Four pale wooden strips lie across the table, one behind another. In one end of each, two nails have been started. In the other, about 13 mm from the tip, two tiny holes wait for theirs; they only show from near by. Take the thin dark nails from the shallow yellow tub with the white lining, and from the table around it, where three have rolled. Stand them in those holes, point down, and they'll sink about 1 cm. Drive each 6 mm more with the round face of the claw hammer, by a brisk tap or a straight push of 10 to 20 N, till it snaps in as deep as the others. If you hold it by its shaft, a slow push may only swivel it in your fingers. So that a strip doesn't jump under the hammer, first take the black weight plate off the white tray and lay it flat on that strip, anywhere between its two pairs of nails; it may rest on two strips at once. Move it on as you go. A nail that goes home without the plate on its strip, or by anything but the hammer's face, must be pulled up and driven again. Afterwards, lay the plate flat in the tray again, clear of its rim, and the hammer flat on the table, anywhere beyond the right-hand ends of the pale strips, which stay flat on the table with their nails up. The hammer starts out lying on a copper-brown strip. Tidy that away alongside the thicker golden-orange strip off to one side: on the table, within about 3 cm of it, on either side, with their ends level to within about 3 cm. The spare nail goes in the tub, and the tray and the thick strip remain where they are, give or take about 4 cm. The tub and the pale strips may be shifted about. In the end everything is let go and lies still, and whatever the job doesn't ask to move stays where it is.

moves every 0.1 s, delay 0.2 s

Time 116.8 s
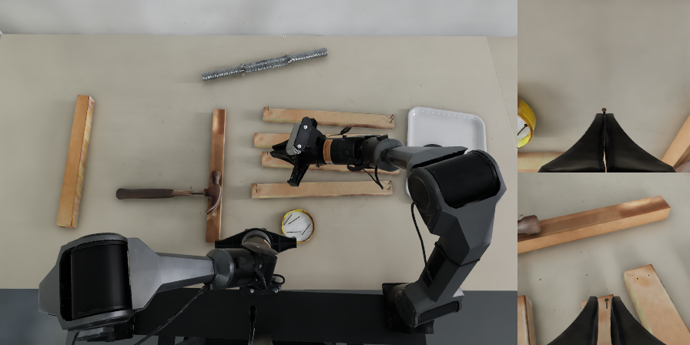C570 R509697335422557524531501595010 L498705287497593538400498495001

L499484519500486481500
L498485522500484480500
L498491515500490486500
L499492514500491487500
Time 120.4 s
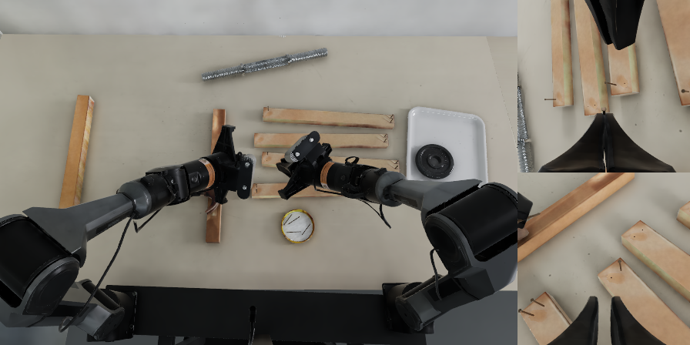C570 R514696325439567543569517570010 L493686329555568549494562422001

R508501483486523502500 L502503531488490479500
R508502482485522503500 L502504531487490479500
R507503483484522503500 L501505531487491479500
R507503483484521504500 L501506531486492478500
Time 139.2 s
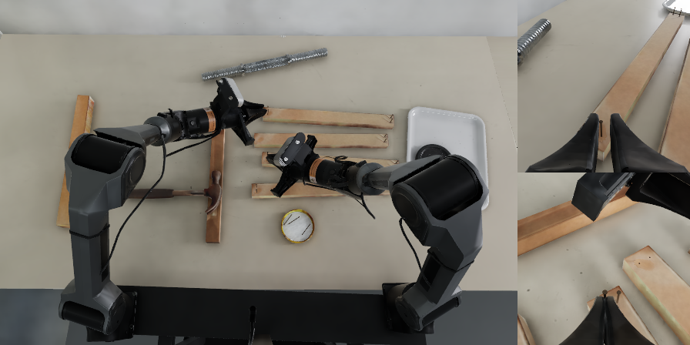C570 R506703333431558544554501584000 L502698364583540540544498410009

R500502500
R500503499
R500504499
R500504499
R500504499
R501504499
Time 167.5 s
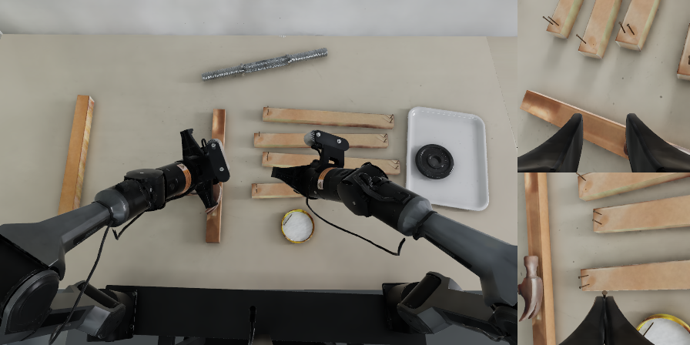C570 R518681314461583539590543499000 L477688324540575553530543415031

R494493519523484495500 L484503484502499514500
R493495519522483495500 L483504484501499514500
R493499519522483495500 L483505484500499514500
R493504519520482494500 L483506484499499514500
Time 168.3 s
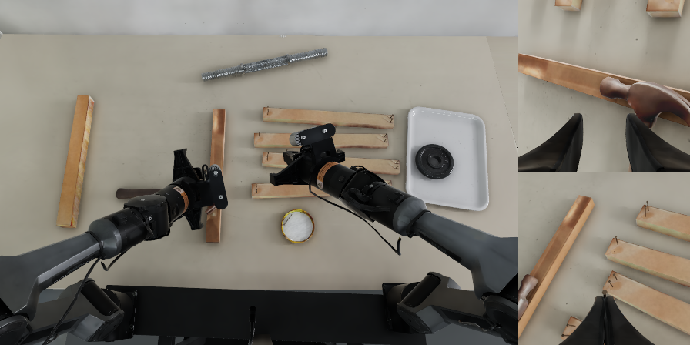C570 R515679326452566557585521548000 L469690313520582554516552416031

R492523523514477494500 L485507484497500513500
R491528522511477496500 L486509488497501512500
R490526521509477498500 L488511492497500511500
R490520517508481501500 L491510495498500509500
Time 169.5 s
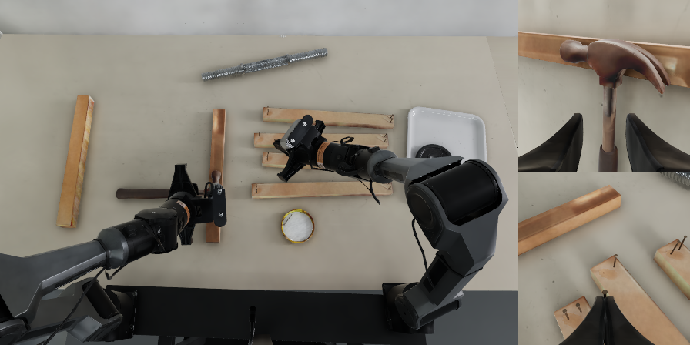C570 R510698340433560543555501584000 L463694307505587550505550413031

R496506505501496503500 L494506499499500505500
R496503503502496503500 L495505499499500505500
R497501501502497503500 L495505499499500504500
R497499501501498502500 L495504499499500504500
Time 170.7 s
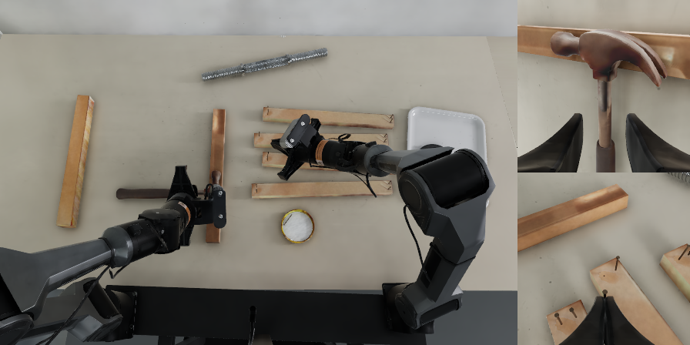C570 R509701342430558541551501586000 L462696307501587549503549413031

hold
R494501503
R489503506
R489503505
R489504504
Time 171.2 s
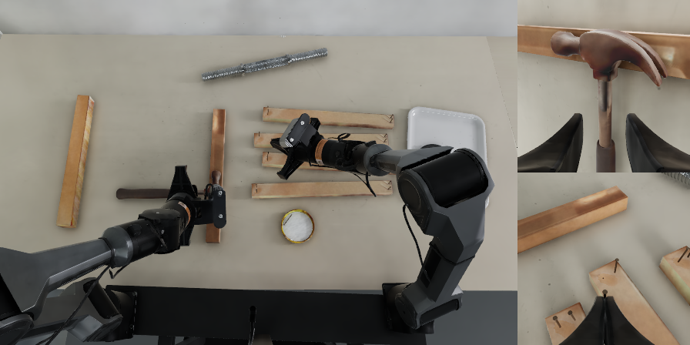C570 R508701343429558541550501586000 L462696307501587549503549413031

R490505504
R491505505
R492505504
R493505503
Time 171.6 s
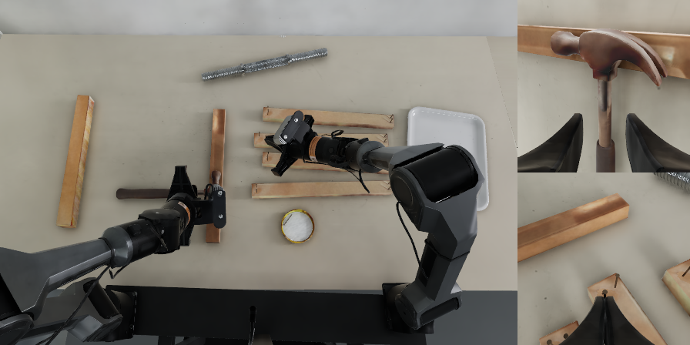C570 R505701345429557541550501587000 L462696307501587549503549413031

R494504503
R494504502
R494504503
R495504501
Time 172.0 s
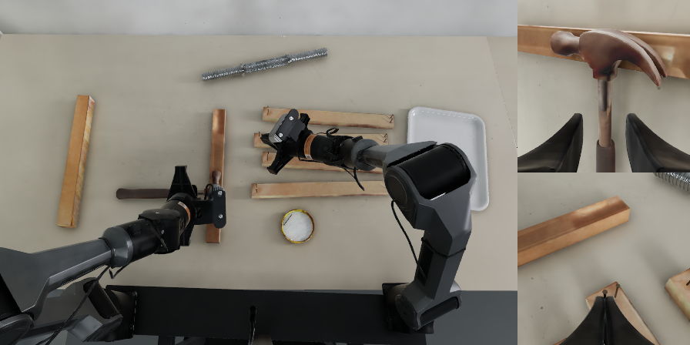C570 R503702346429557541550501587000 L462696307501587549503549413031

R497503500
R499502499
R500502499
R500502499
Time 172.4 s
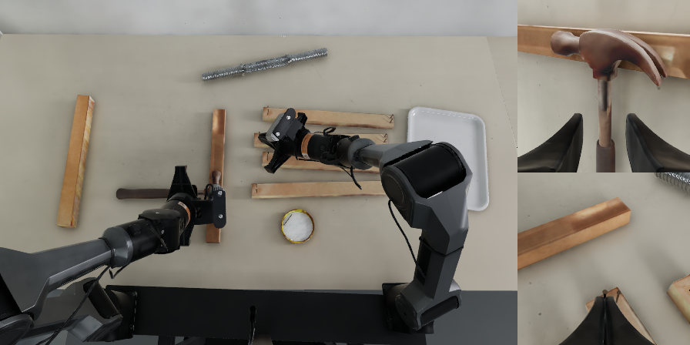C570 R502702347429557541550501587000 L462696307501587549503549413031

R500502499
hold
hold
hold
hold
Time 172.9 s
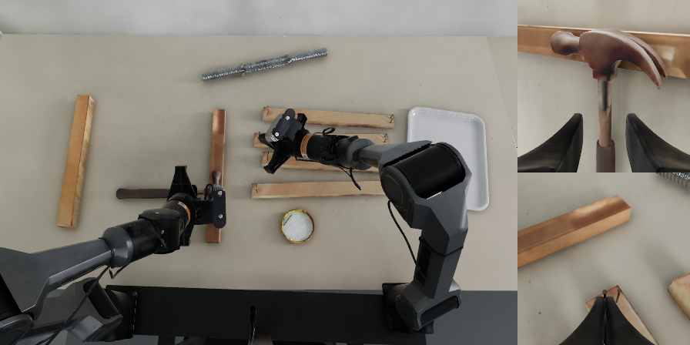C570 R502703347430558541551501586000 L462696307501587549503549413031

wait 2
R500501499
R500502499
R500503499
R500504499
R500505498
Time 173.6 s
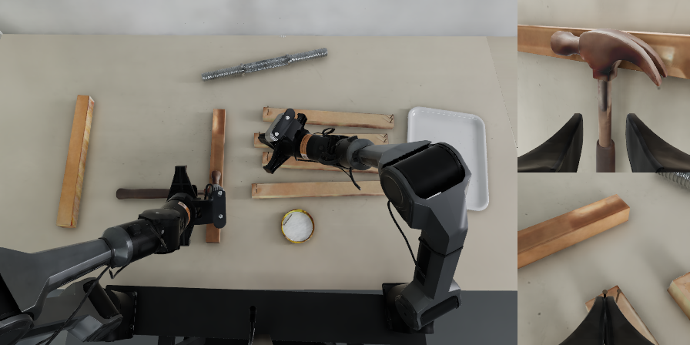C570 R502703347430558541552502586000 L462696307501587549503549413031

R500505498
R500504498
R500504498
R500504498
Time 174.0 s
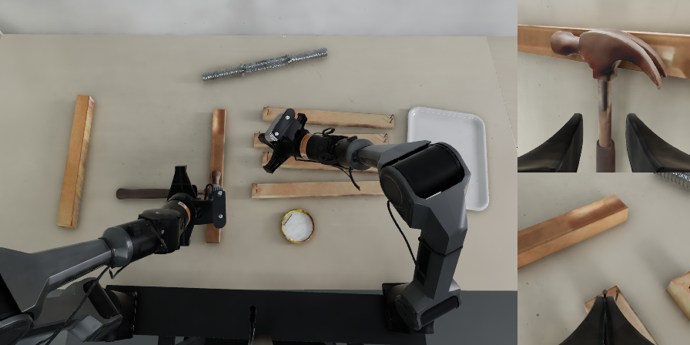C570 R502703347430558542552501586000 L462696307501587549503549413031

R500504498
R500504498
R501504498
R501503499
R501502499
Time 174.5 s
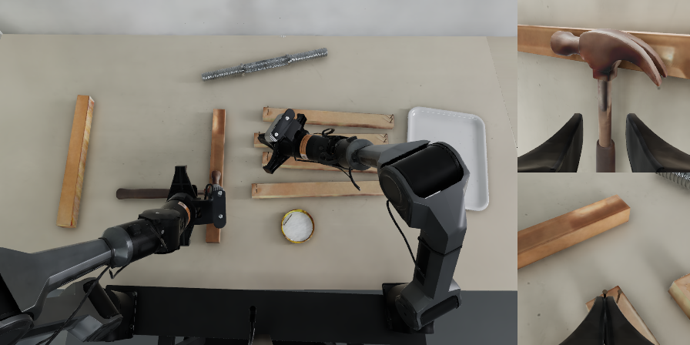C570 R501704347430558541551501586000 L462696307501587549503549413031

hold
hold
hold
R500499499501500501516
R500499500501500501516
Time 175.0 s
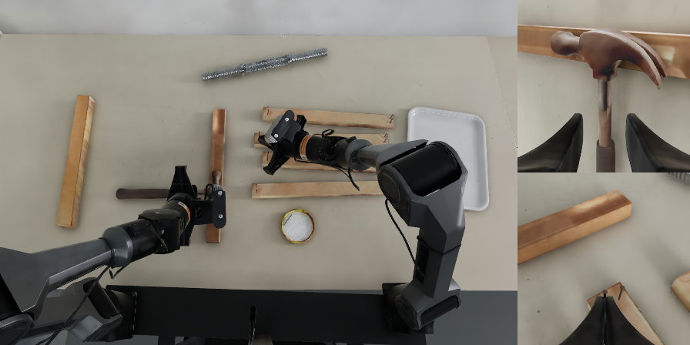C570 R501705346430558541551501586000 L462696307501587549503549413031

R500498500501500501511
R499497501
R499498501
R499498501
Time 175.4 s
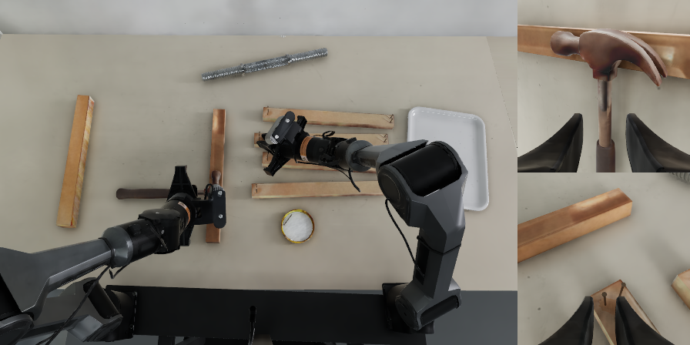C570 R502705346430558541551501586016 L462696307501587549503549413031

R499498500
R500498500
R503493499
R505488497
R507481496
R509477496
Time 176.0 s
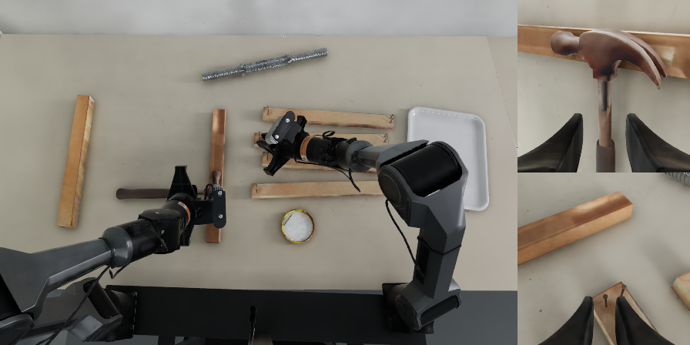C570 R502703346429557541551501586016 L462696307501587549503549413031

R523479496498507498540
R535482496497514496540
R538488498496516495540
R541489499496519495540
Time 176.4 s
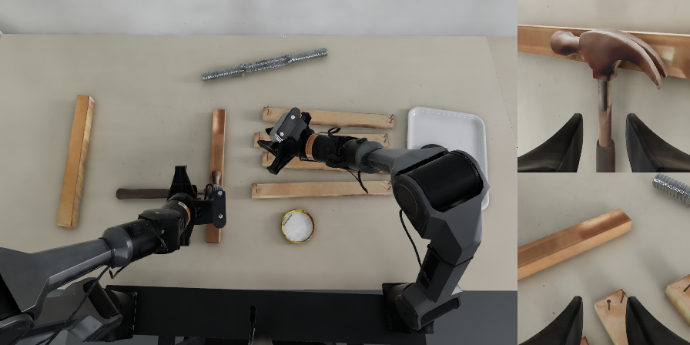C570 R506695343430557543554501584051 L462696307501587549503549413031

R544488499496520496540
R540490499496518497526
R542491499496519497510
R544491498496521497500
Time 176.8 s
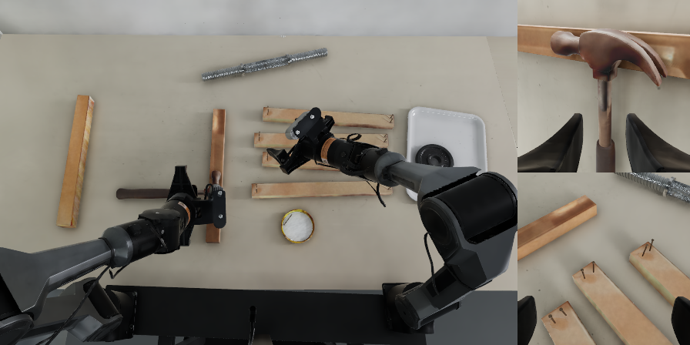C570 R518691342442561554568501573105 L462696307501587549503549413031

R539493498496519497500
R542494498495520498500
R545495497495520498500
R539496497495517499500
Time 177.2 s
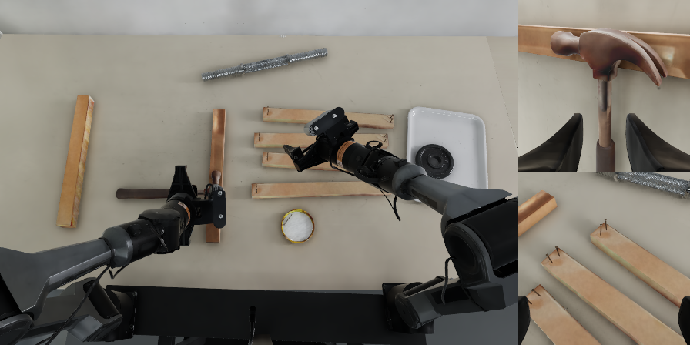C570 R529688342455564562581502558106 L462696307501587549503549413031

R540497496494519499500
R543497495494521500500
R536499495495518500500
R538500495494519500500
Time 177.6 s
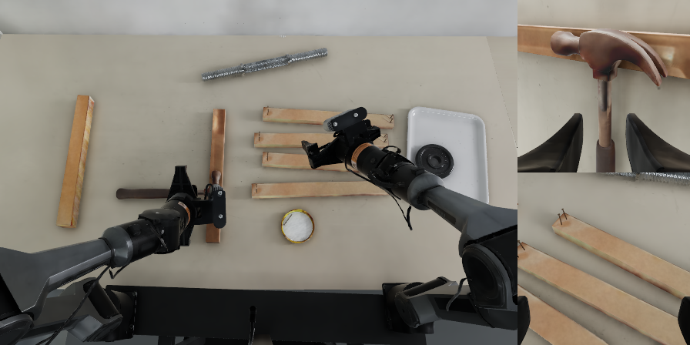C570 R541685341468567566591504541106 L462696307501587549503549413031

R542500494493521500500
R534500495494516500500
R536502494493517501500
R539503493492520501500
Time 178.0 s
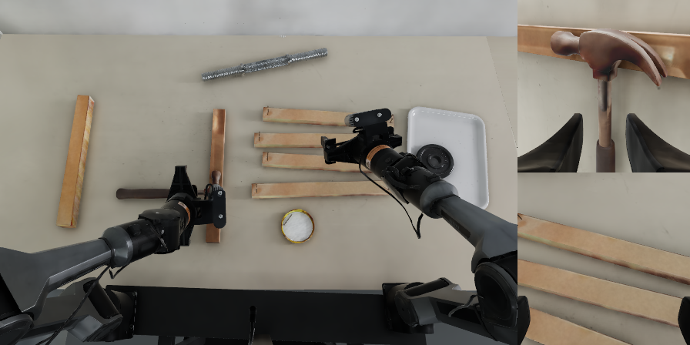C570 R552685340481571568598507520106 L462696307501587549503549413031

R545504492490524502500
R547505491489526504500
R546504493490526505500
R544502495491525505500
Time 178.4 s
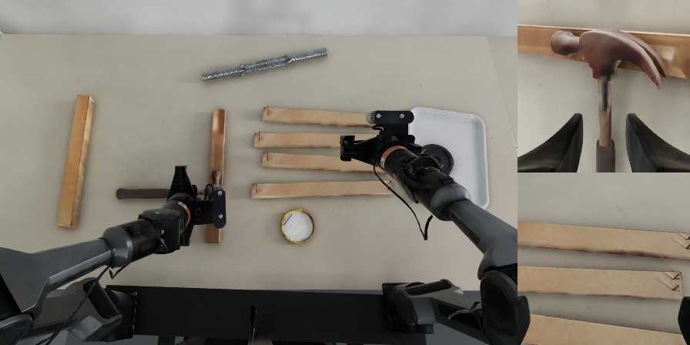C570 R565686337494577564599510498106 L462696307501587549503549413031

R541502495491524505500
R540503495490523505500
R540506495489524506500
R539509494489524507500
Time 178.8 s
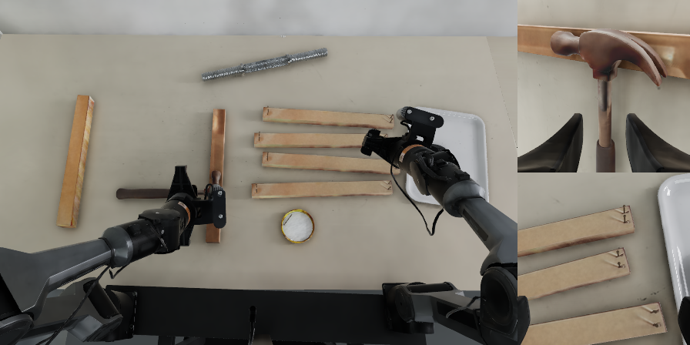C570 R578687336505582556595514471106 L462696307501587549503549413031

R538512493488524508500
R537512493488524508500
R536512493489524509500
R535513493489523510500
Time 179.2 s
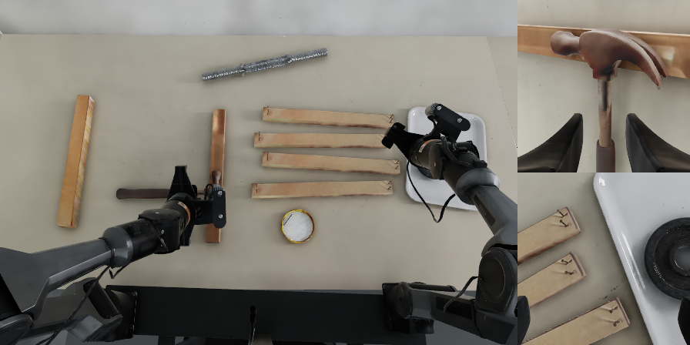C570 R590690334512589544582516446106 L462696307501587549503549413031

R533513493490522510500
R529512493490520510500
R523510494492515508500
R517511496494511506500
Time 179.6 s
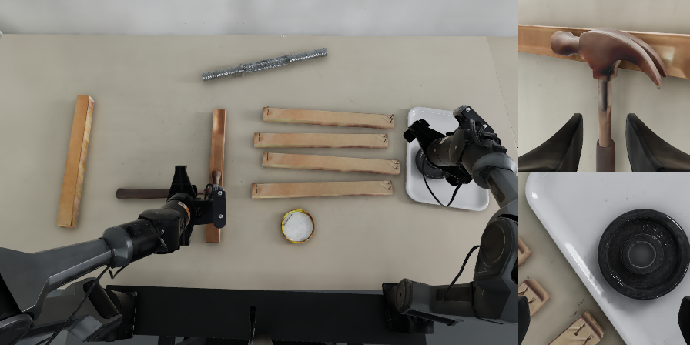C570 R600694332511594532564518425106 L462696307501587549503549413031

R513511498495508504500
R510511499496506503500
R509509499496505503500
R508508499497505503500
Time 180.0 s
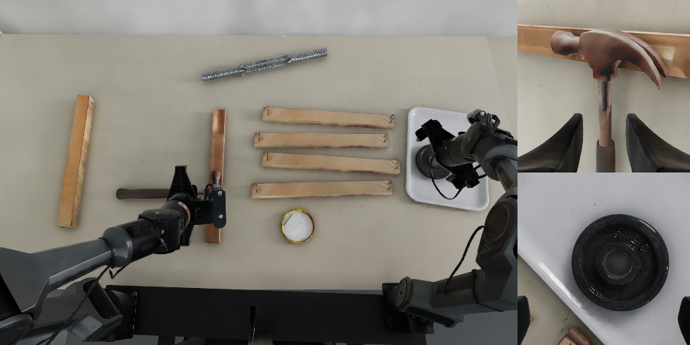C570 R605698332510596527556517419106 L462696307501587549503549413031

R507508499497505502500
R507508499497505502500
R507507499497504502500
R507504500498504502500
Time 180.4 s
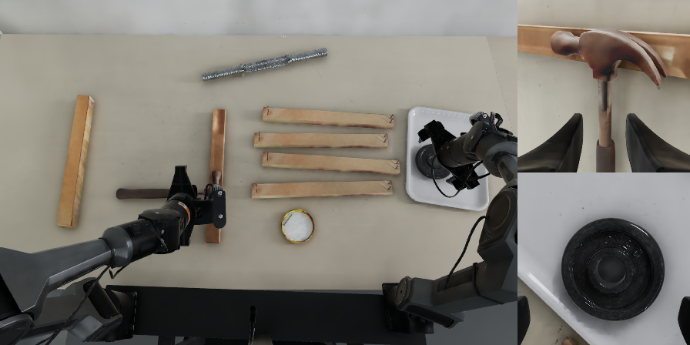C570 R606701332509597524552516416106 L462696307501587549503549413031

R505502499499503501500
R503501499
R502501499
R502501499
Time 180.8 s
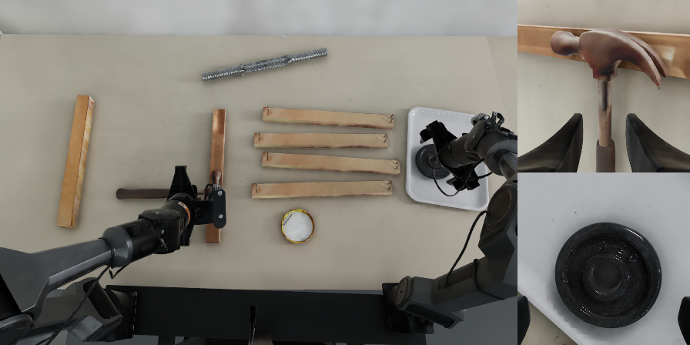C570 R608701332508597524550516415106 L462696307501587549503549413031

R502501499
R502500499
hold
hold
hold
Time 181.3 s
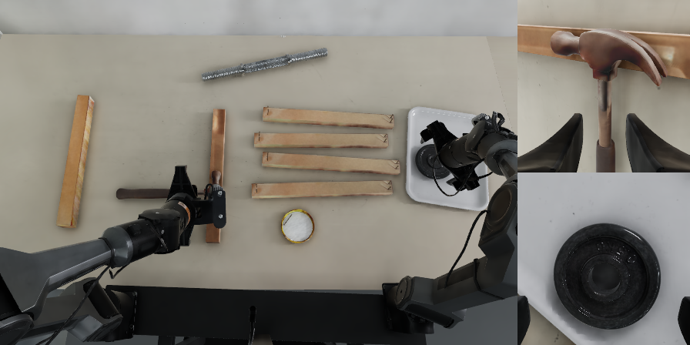C570 R608701332508597523549517414106 L462696307501587549503549413031

hold
hold
hold
hold
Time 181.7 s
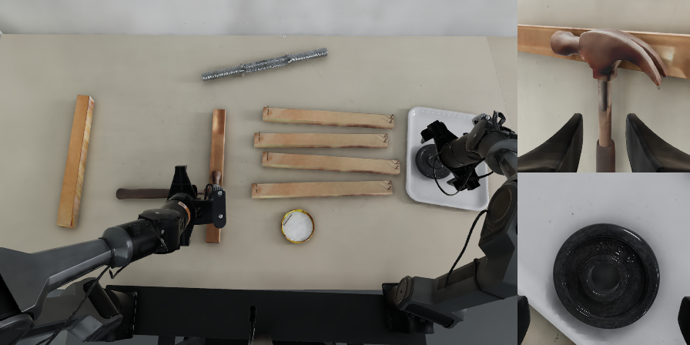C570 R608701332508597523549516414106 L462696307501587549503549413031

R504507505 L503508504
R507512509499499500500 L505514508500498500500
R508514511 L507515509
R505513510 L507513509
R503511507 L507510509
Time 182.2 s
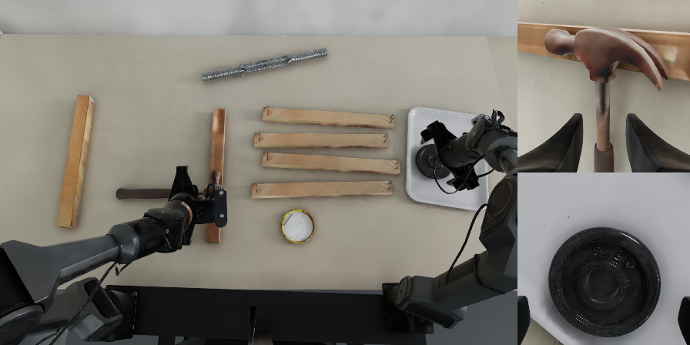C570 R609705333507598520548514414106 L462700308498587549503549413031

R502510505 L506508509
R501509504 L506506508
R500509503 L506505507
R500509501 L505505507
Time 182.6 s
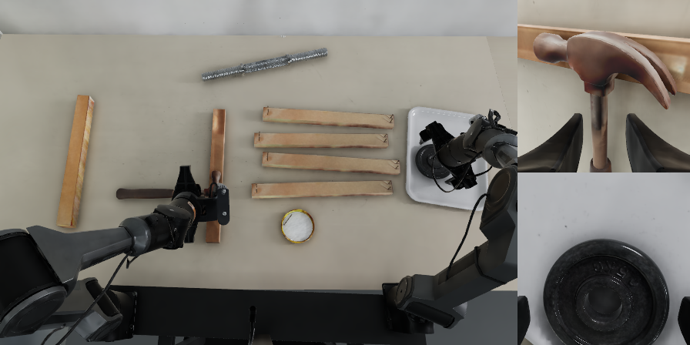C570 R610708335508598521549515414106 L463703310499587549504549413031

R499510500 L505506507
R499509499 L505504507
R499508499 L505502505
R498508499 L505499504
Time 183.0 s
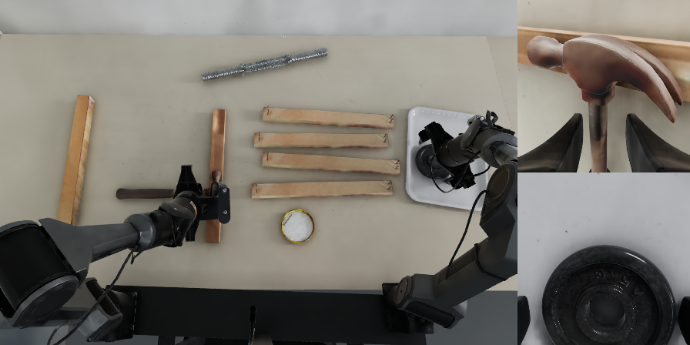C570 R611710335508597521549515414106 L463706311499587549503549413031

R499507499 L505498503
R499508499 L505498503
R498508498 L505498503
R498508498 L504499502
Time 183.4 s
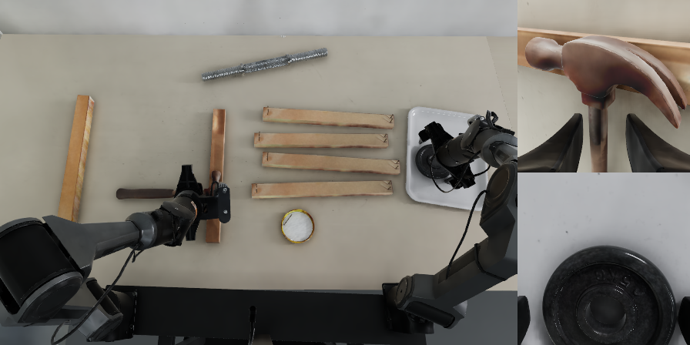C570 R611710335508597522549515414106 L463706311499587549504549413031

R498508498 L502500501
R498508498
R498508498
R498508498
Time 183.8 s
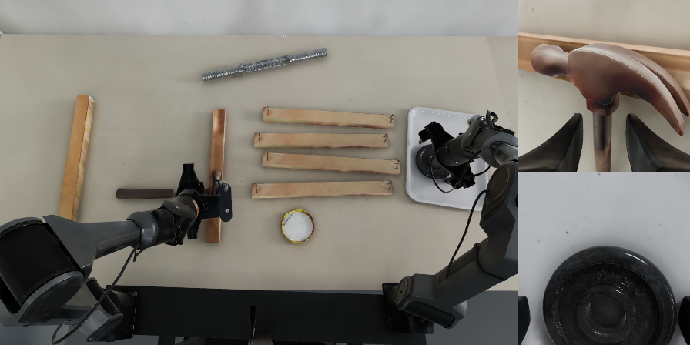C570 R611710335508597522549515414106 L464706312500587549504549413031

R498508498500500500469 L500500500500500500468
R498508498500499500469 L500500500500500500468
R498507498500499500483 L500500500500500500483
R497507499500499500484 L500500499499500500488
R497507499500499500484 L500500499499500500488
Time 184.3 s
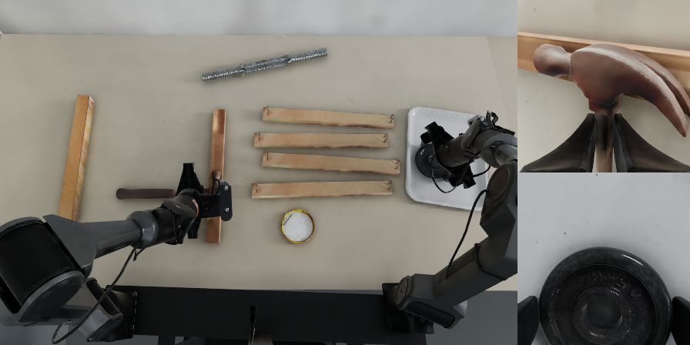C570 R611710335508597522549515414093 L464706312500587549504549413013

R497506499500499500484 L500500499500500501488
R497506499
R498506499
R498500499 L499494500
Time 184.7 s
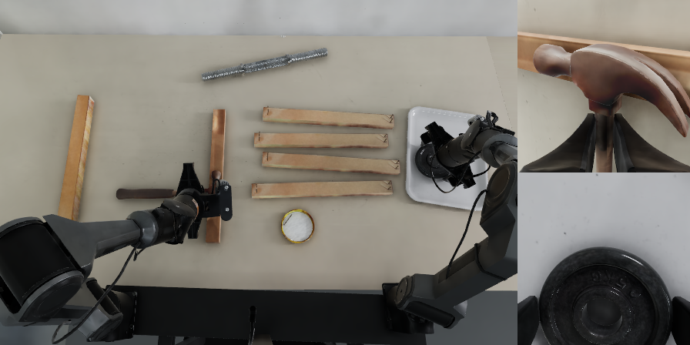C570 R611710335508597522549515414093 L464706312500587549504549413013

R497494499 L499488500
R497484498 L499478500
R498473498 L500468501
R490468498502497499490 L506460504502493494490
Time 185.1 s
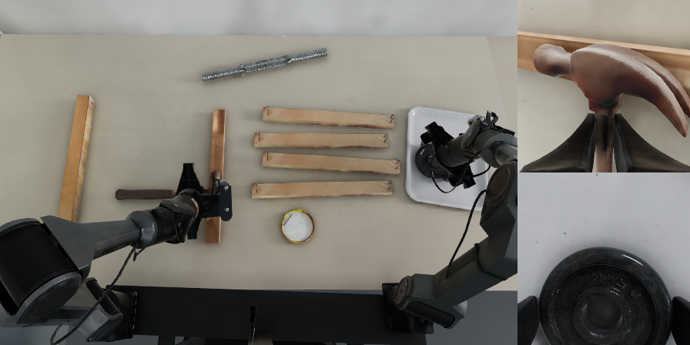C570 R611710335508597522549515414093 L463705311499588547503547412013

R484465503505495498490 L512458504501487488490
R482465507509494497490 L516461503500483483490
R478467505508493497490 L518463502499482482490
R476470503508492497490 L519465502497482482490
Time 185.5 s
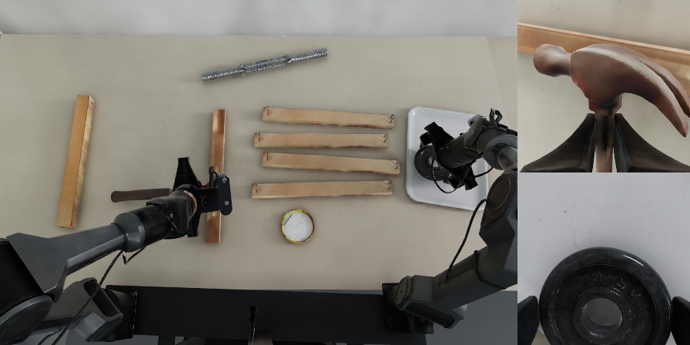C570 R606704333506598521552514416093 L465695311501589546517545412013

R475472503508492497490 L519466502496483482490
R474472503508491497490 L519467502495483481490
R475472503508491498490 L519468502494483481490
R475474503508491498490 L518470503493483481490
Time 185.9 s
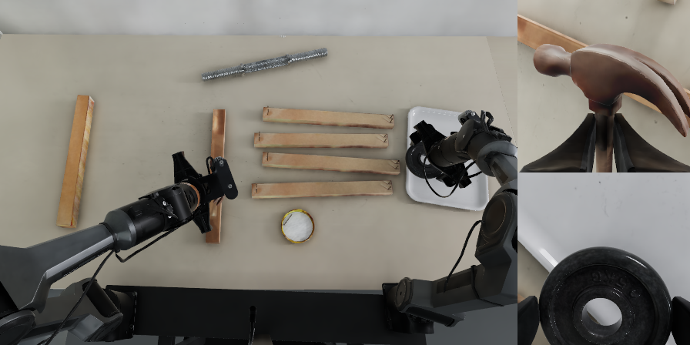C570 R598698331506597525559517421093 L470687310507591540541534415013

R474476503508490498490 L519471503492484481490
R472477503507490498490 L519472503492485481490
R471477503507489498490 L519472503491485481490
R471479503507489499490 L519473503491486481490
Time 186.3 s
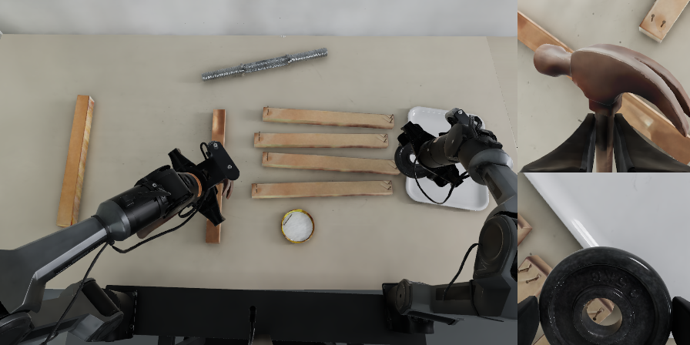C570 R590694330504596528566519427093 L474682309515594531561516422013

R471481502507489499490 L519475503490486481490
R471483502506489499490 L520477504489486482490
R470484502506489499490 L520479504489487482490
R470486503505489499490 L520481504488487482490
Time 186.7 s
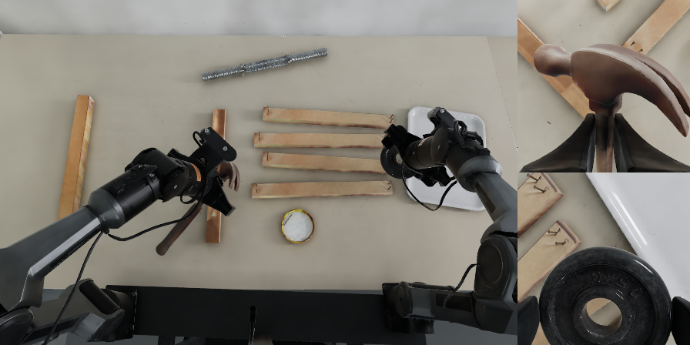C570 R580692329500595530574520436093 L479678308527594521574494433013

R470488502505488499490 L519483503488488482490
R470490502504488500490 L519484503487488482490
R470490502504488500490 L519485503487488482490
R470492502503489500490 L519486503486488482490
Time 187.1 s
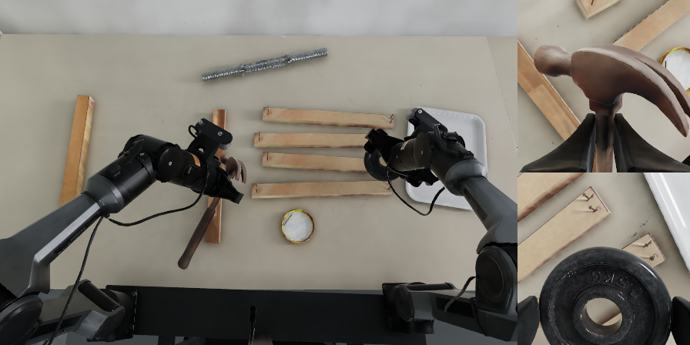C570 R571692327497595530582520446093 L484676307540591510580471447013

R470495502502489500490 L519487503486488482490
R470498502501489500490 L518488503486489482490
R470500503500489500490 L518488503485489482490
R470501504500489500490 L518490502485489483490
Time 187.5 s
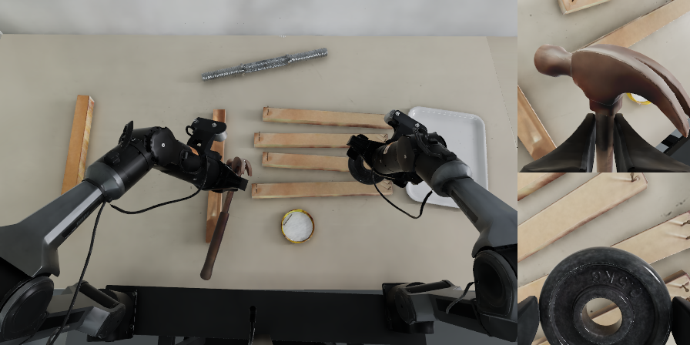C570 R562694325494596527588518456093 L488675307554584500579450465013

R470501505500489500490 L517492500484490483490
R470501506500490500490 L516494498483490483490
R470502505500490500490 L516495497482490483490
R478507506502493500490 L516496497482490483490
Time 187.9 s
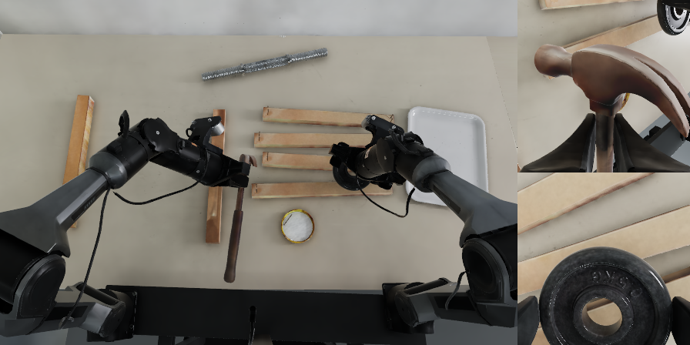C570 R554698324492598520592515465093 L493676308567574494573433486013

R487510507503496501490 L516495498483490484490
R493505510505498502490 L512493498488493487490
R495505509505499502490 L512493497488493487490
R496505508505499501490 L513494496486493486490
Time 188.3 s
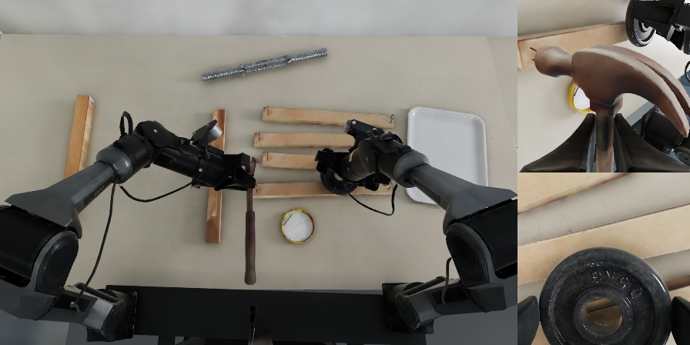C570 R549704323492598517595513470093 L496679308577563491564424508013

R496502508505499501490 L511493496489495488490
R496498507504499502490 L510494496492496490490
R496499506504500501490 L508494497495498492490
R500500500500500500493 L500500500500500500490
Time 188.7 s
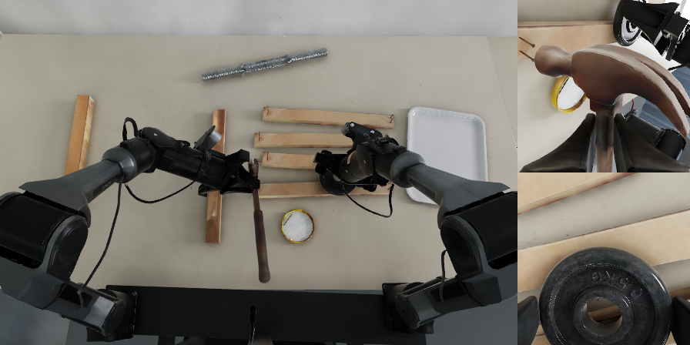C570 R549705324492598519594514470083 L499681308582556490557420521013

R500500500 L500500500500500500490
L501497500
L502493499
L503491497500501497490
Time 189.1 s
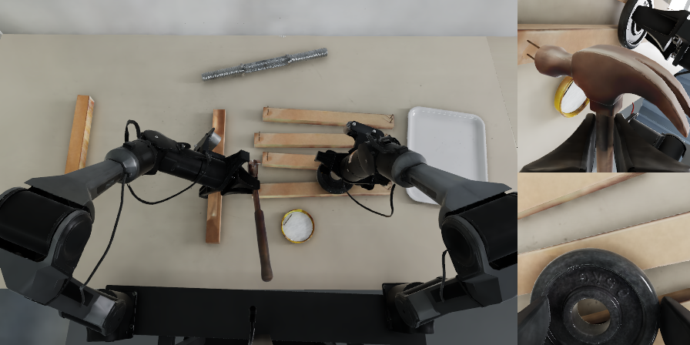C570 R550705324492598519594514469078 L498684309581557491558422523013

L503490497500501497490
L503490497500501497490
R499493500 L505487497498500493490
R499486499 L507485496495499490490
R499481500501497499530 L508485496495499489490
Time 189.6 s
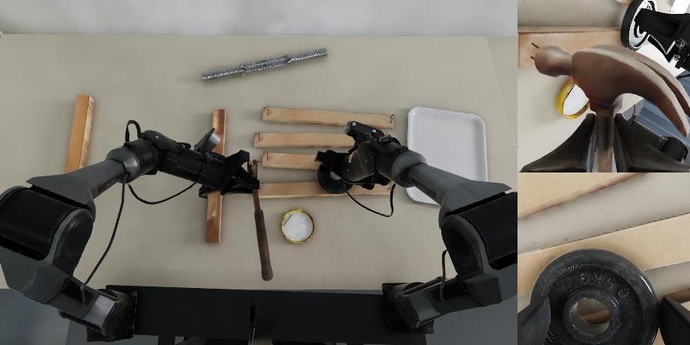C570 R550705324492598518594513470077 L498684309582557491557422524013

R499479500502495499531 L508487497495499489490
R499480501503493499517 L507490497496500491490
R499483500503493499500 L505491497496500492490
R499487500504488498500 L504492497497501494490
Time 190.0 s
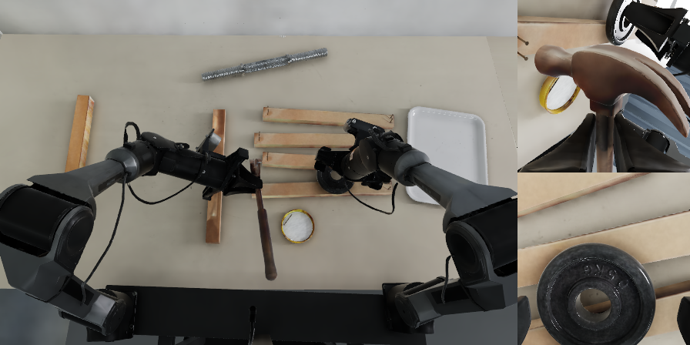C570 R550701323492598517596512473106 L500681308587549490550418528013

R498490499504483497500 L503493497498501496490
R498491499505479496500 L503493497499501497490
R498492498505477496500 L503493498499501497490
R498493497505477495500 L502493498499501497490
